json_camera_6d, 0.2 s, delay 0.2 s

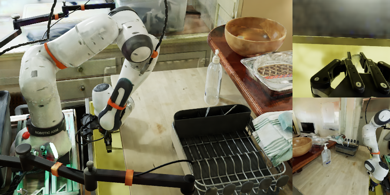R -174 236 1700, 3 81 58, -16 -57 81, 23. Camera 1007, 0 -82 -58
{"arm": {"position": [-0.174, 0.236, 1.700], "rotation": [-0.987, 0.114, -0.115, -0.160, -0.571, 0.805], "gripper": 0.023}}

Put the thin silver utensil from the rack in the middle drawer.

{"arm": {"position": [-0.172, 0.235, 1.699], "rotation": [-0.986, 0.119, -0.115, -0.162, -0.568, 0.807], "gripper": 0.000}}
